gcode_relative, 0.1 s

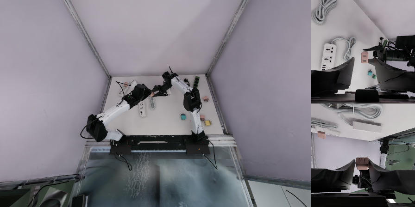R 360 34 180, -21 70 -68, -94 -34 -7, 41. L 343 85 225, 83 -18 -53, 24 -74 62, 59. Camera -190 -9 958, 50 3 -86, 0 -100 -4

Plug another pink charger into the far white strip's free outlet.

T1 G91 G1 X0.0 Y0.0 Z0.0 A0.0 B0.0 C0.0 S28.1
T2 G91 G1 X0.1 Y-0.5 Z0.6 A0.0 B0.0 C0.0 S59.7
